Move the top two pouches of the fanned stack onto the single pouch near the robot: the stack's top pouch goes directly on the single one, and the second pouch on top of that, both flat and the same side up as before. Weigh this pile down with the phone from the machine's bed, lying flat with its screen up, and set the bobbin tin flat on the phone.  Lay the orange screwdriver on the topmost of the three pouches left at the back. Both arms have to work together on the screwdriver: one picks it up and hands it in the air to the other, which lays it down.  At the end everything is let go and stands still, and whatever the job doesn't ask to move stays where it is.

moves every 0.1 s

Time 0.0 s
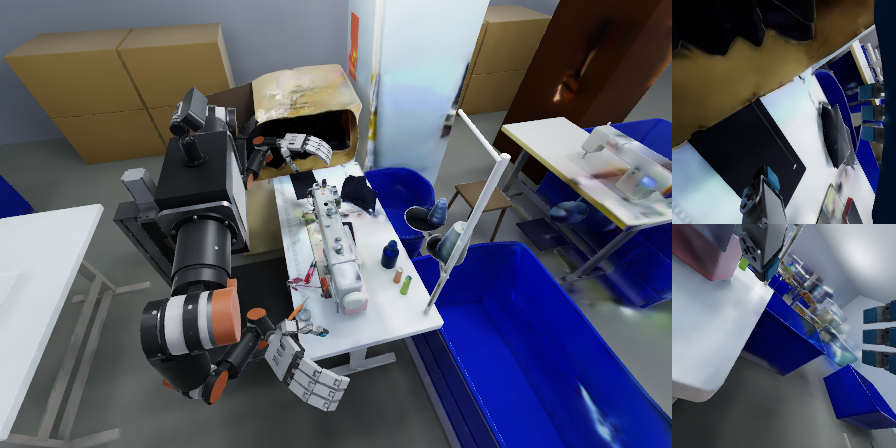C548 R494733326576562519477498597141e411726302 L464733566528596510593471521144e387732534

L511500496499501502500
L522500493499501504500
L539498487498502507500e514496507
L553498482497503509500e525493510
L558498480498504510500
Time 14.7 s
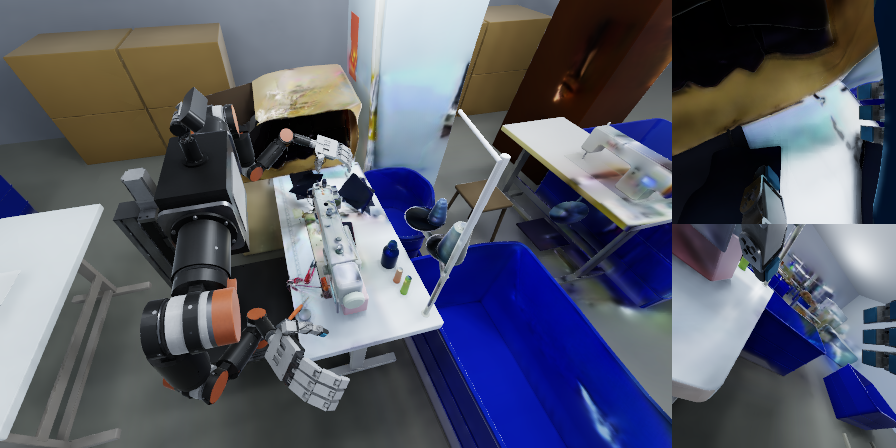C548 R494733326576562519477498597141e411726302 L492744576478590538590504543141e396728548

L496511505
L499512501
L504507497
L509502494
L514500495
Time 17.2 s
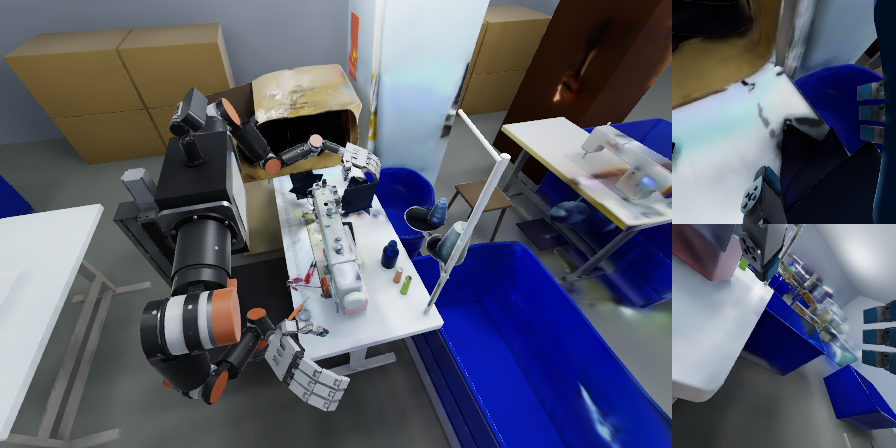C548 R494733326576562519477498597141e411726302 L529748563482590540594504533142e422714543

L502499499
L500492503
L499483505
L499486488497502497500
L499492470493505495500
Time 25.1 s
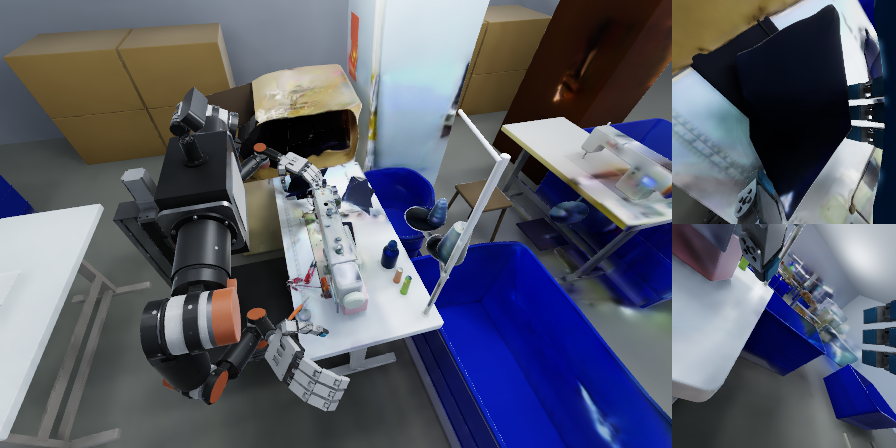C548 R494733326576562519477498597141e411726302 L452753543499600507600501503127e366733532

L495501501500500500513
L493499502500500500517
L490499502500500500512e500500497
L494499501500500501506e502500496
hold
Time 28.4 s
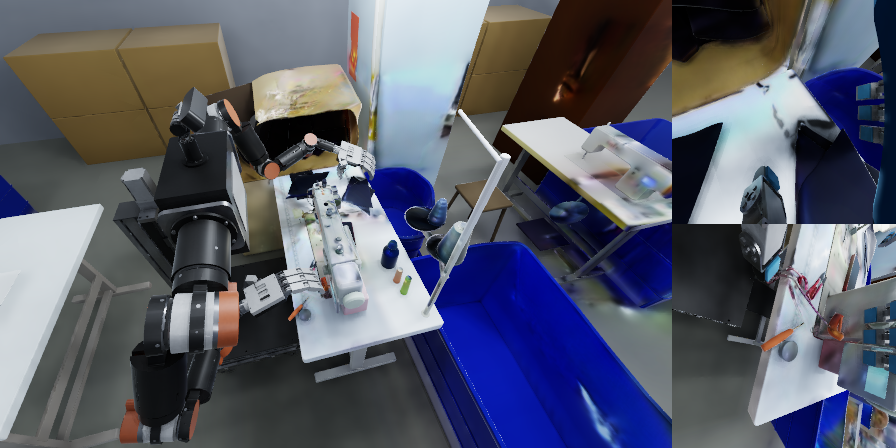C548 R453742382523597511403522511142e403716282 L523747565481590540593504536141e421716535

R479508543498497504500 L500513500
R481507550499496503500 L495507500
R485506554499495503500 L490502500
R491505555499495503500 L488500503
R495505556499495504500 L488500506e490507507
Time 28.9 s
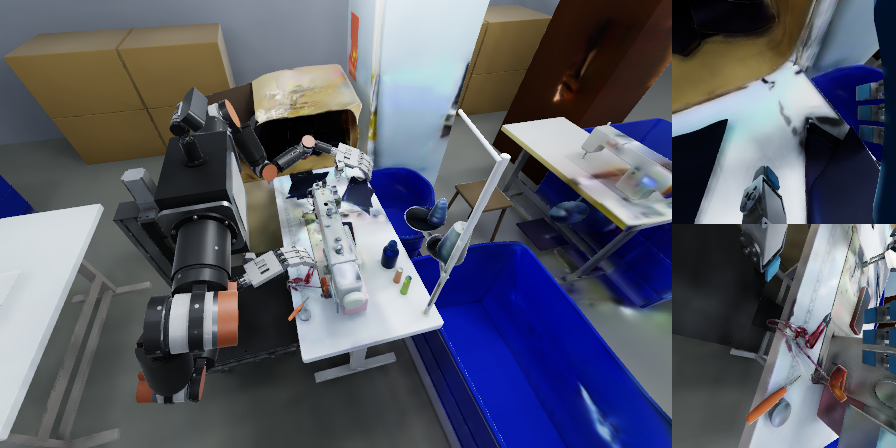C548 R445747410516598509401516502141e399723304 L519749565481590539593504536141e418718535

R499504557498495504500 L489500506e490506508
R502503556498495504500 L490500505
R503502550499495503500 L494500503
R503502543499495503500
R502501530499497502500 L503492501
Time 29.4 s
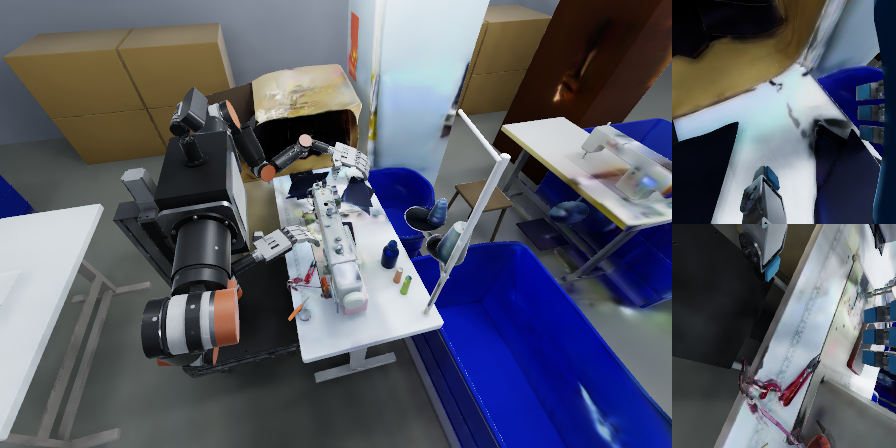C548 R446749436509599506401509492141e402725325 L516748567481590539593504536140e415720537

R502499519499499501500 L505484501
R501500509 L497482491497503498500
R501500503e510503502 L488483481494506497500
R500500500e511503500 L477490469490509496500
L469494459486512495500
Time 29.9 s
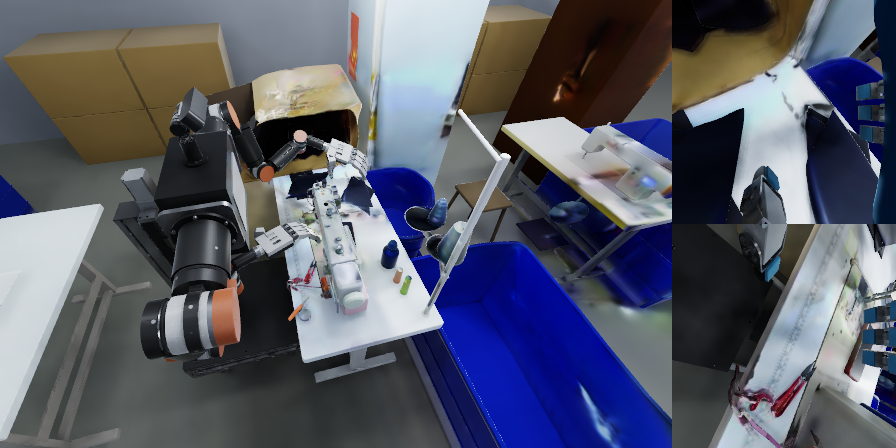C548 R447749439508600506401509492141e405725330 L509740556490595529597503524141e412722537

L465496456485512495500
L465496457486512495500
L469496463488511496500
L473496469490509497500
Re509502500 L481497478493506498500
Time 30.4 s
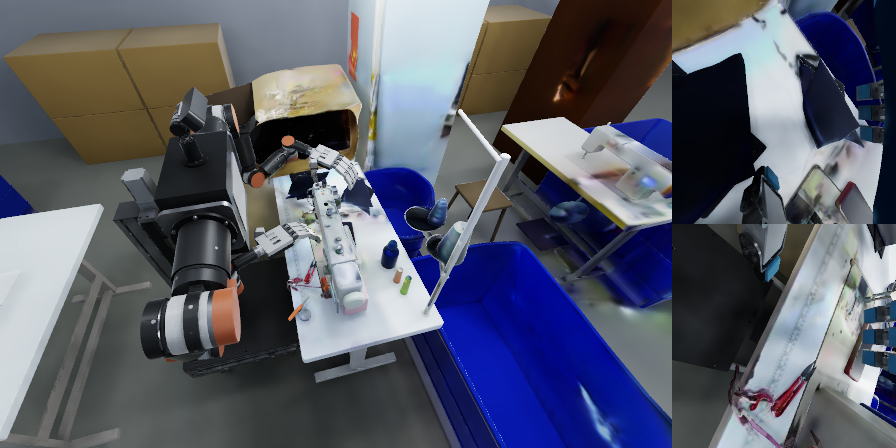C548 R447749439508600506401509492141e405725330 L493738536501600508600498504141e400727533

Re510503500 L488499486495503499500
L494499494498502499500
hold
hold
hold
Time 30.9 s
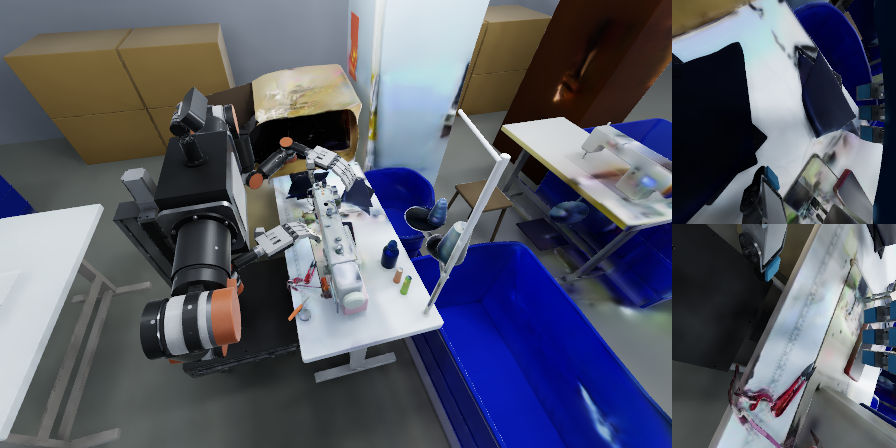C548 R446749439508599506401509492141e407725330 L490737534502600505600497502141e398728532

hold
hold
hold
hold
R502501503506500502500
R503502505511500503500
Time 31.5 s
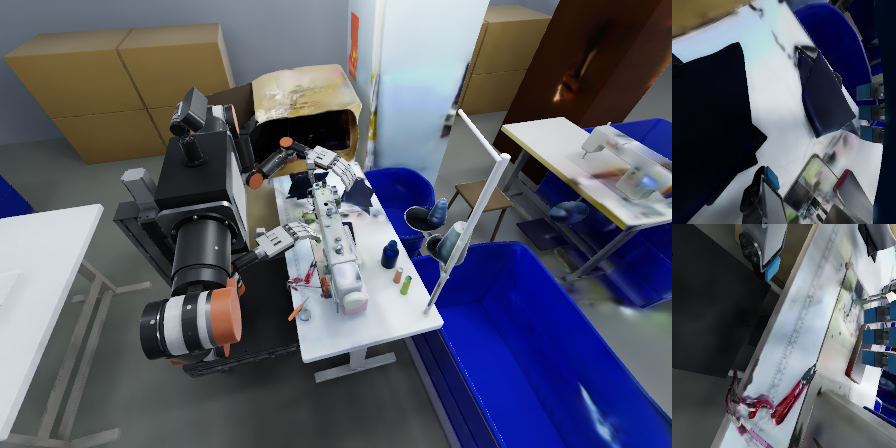C548 R447749440506599513401507492141e410726329 L490737534503600505600497502141e398728532

R506503508518500504500
R507503511524501506500
R509504511524501506500
R509505511525501507500
R510504511524501506500
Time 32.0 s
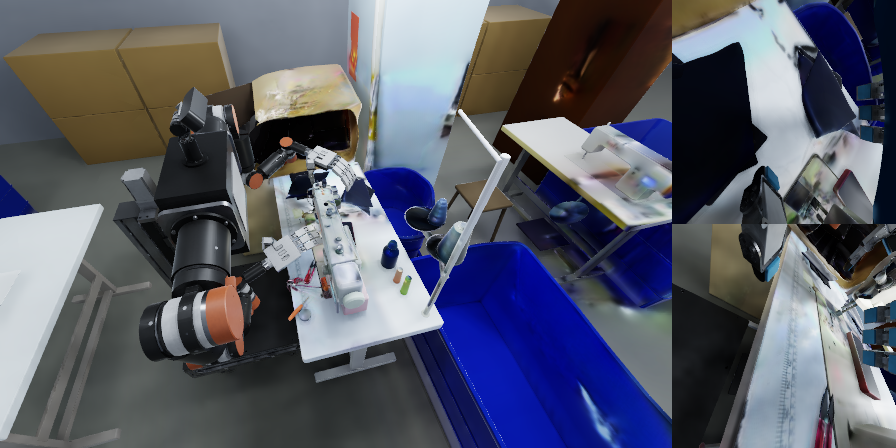C548 R450750446495585552400497495141e418727330 L490737534503600505600497502141e398728532

R510503511523501506500
R520503515513504503500
R529505519502507499500
R528501518500506499500e509489532
R526500514499505500500e520490526
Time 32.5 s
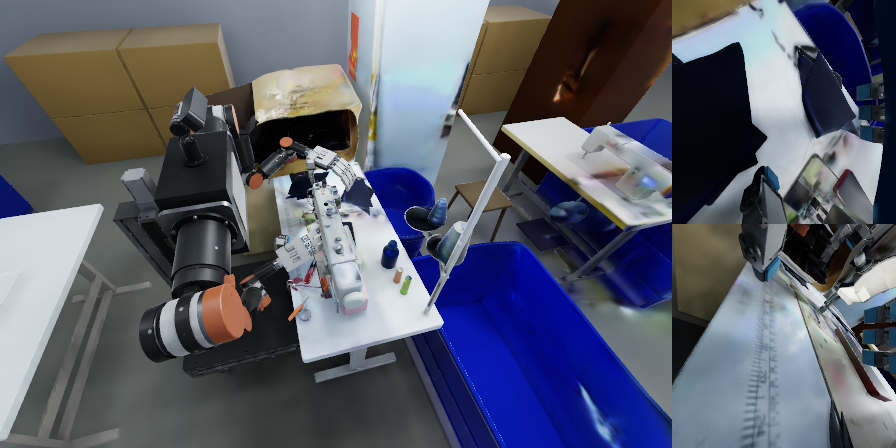C548 R463753454497572569400493503142e422723346 L490737534503600505600497502141e398728532

R522499511
R518499509
R516501506
R514502505
R510504503
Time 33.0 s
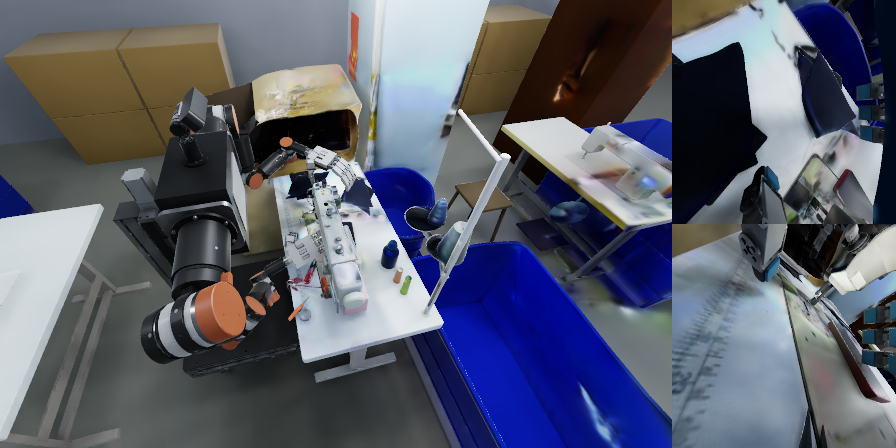C548 R472753457498572569400493504141e431720352 L490737534503600505600497502141e398728532

R507505502
R503503501500500499484
R501501501500500499484
hold
hold
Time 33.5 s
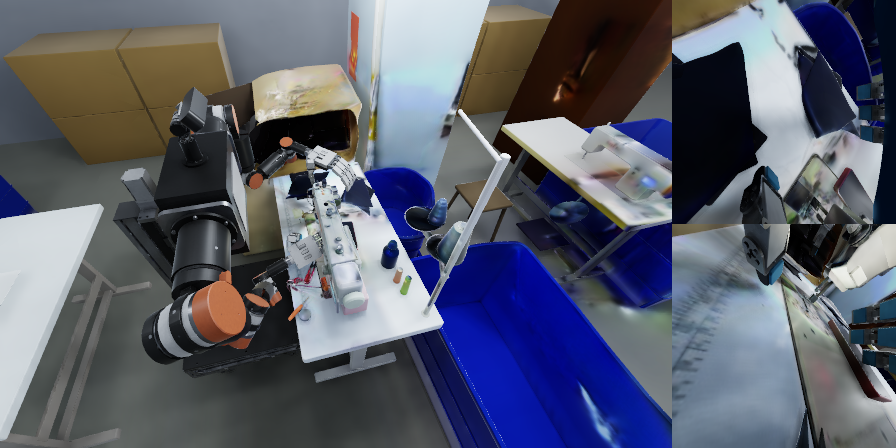C548 R474754458499572569400494504128e434719354 L490737534503600505600497502141e398728532

hold
hold
hold
R492501497
R485503495
R479503492
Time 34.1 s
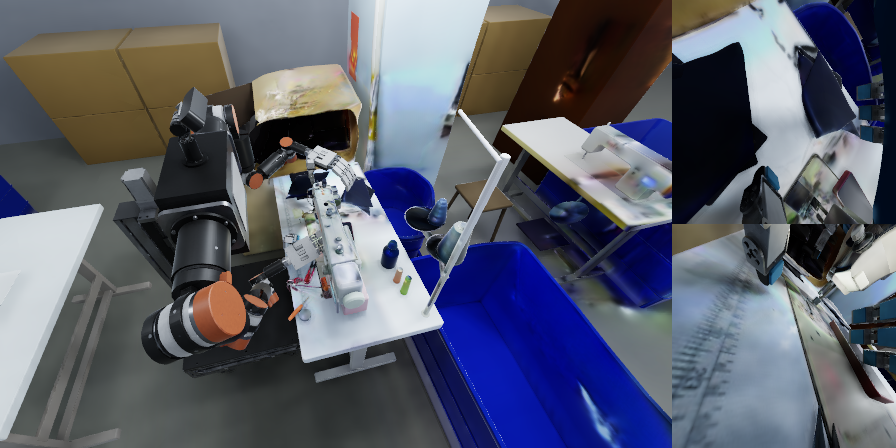C548 R469755456499572569400494504127e432719353 L490737534503600505600497502141e398728532

R474501490500499500500
R473501489500498501500
R474501488500497501500
R480501490
R486502492500498500500
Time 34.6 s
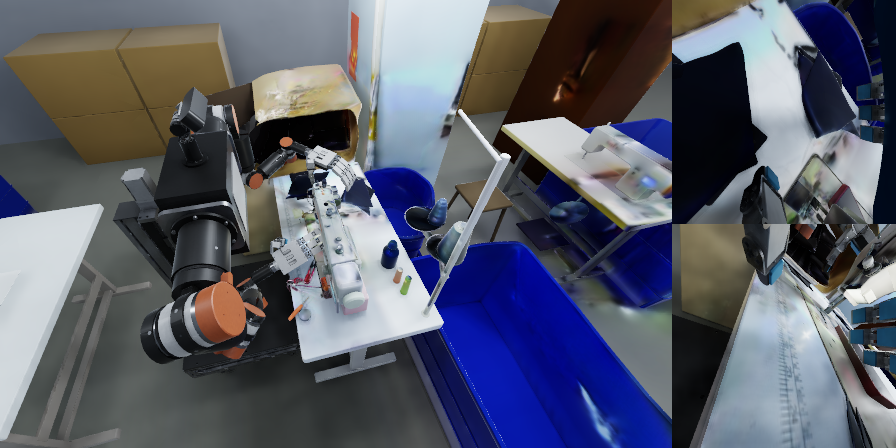C548 R457755451496572569400494501127e431722348 L490737534503600505600497502141e398728532

R494495497500498500513
R502488500500500500514
R514491505500501500506
R524498509
R521500508500501500500
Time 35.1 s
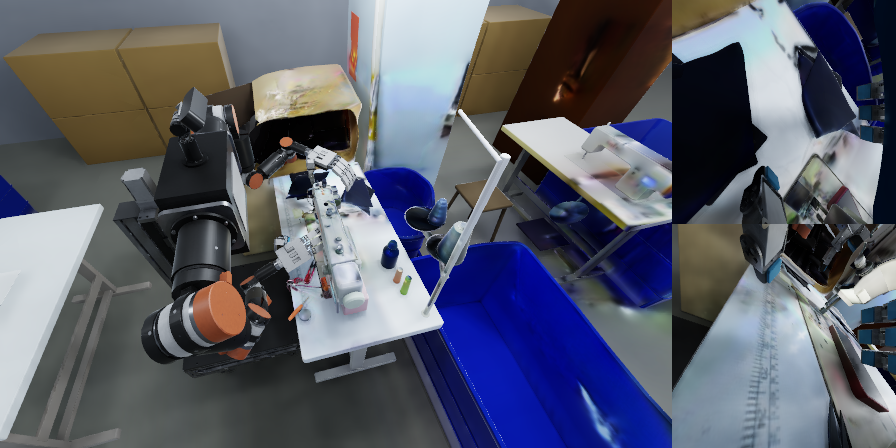C548 R462752453496572569400493501137e435722347 L490737534503600505600497502141e398728532

R515500506
R507499503
R502499501
hold
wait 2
R506501501500502500500
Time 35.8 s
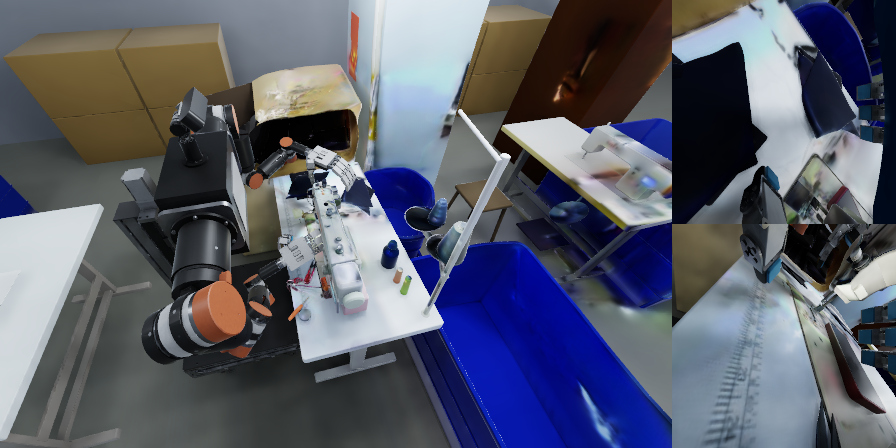C548 R465752454497572569400493502137e436721349 L490737534503600505600497502141e398728532

R511502502500503500500
R511502503
R511502503500502500500
R508504502
R504505502
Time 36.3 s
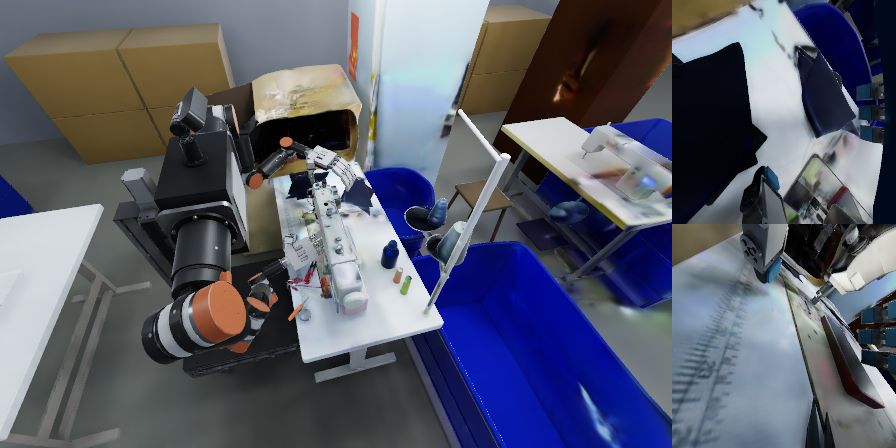C548 R471754455499572569400493505137e434720351 L490737534503600505600497502141e398728532

R502504501500500500487
R500502500500500500487
R491502496500498500500
R482502493500496500500
R477502488500491501500
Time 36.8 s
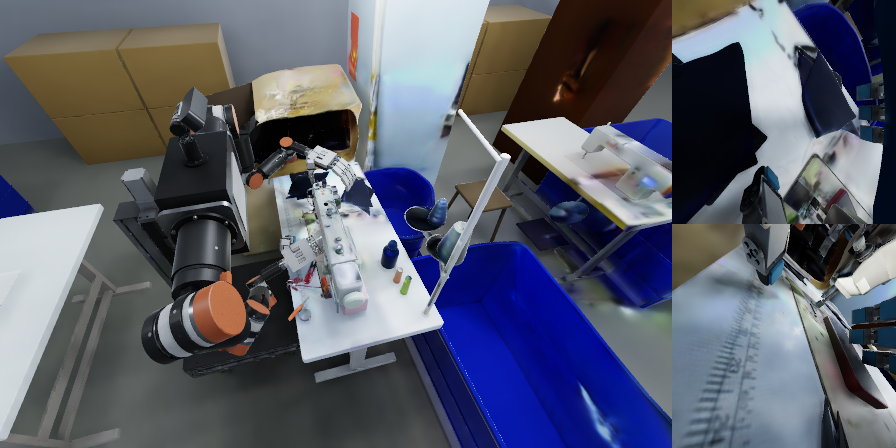C548 R465754454495572569400493500127e435721348 L490737534503600505600497502141e398728532

R475501484499485501500
R475501484499486501500
R472500487499488501500
R469500491499489501500
R469500494500491501500
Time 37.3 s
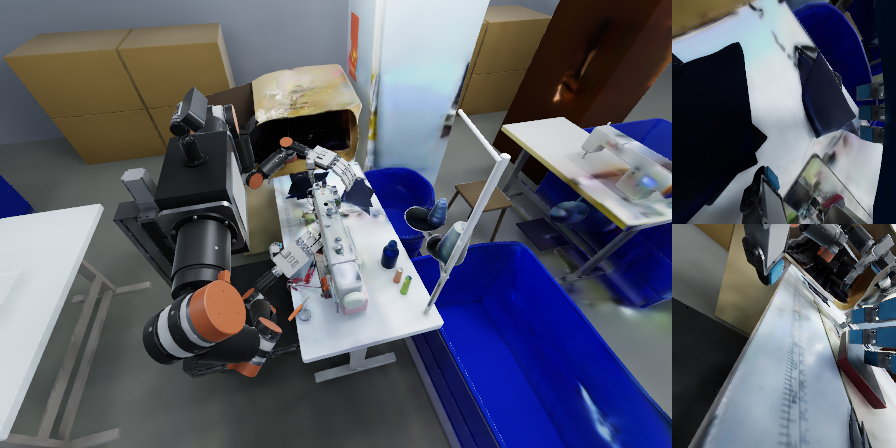C548 R451754448479573565403492478127e445724336 L490737534503600505600497502141e398728532

R467500495500492501500
R466501495499492500500
R468501492500492500500
R469501488500492501500
R477502489499494500500
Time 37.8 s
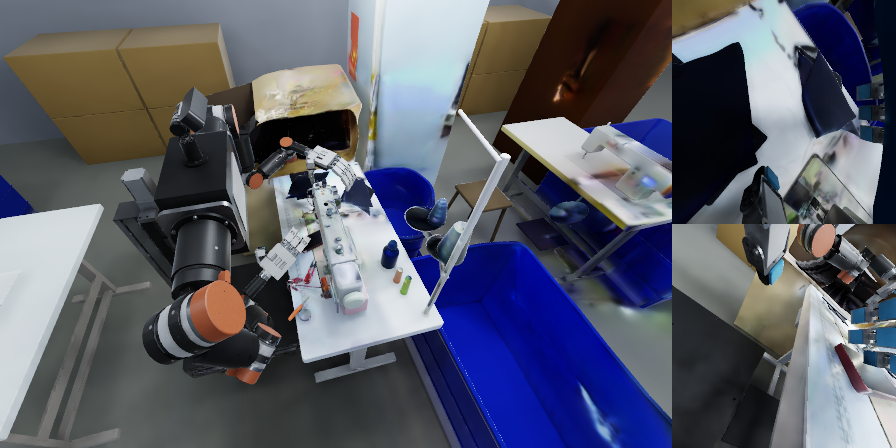C548 R433754444468573561408491463127e445725332 L490737534503600505600497502141e398728532

R485501491500496500500
R494493497500499500513
R501487501500501500514
R514491512500505500507
R524497521500509500500
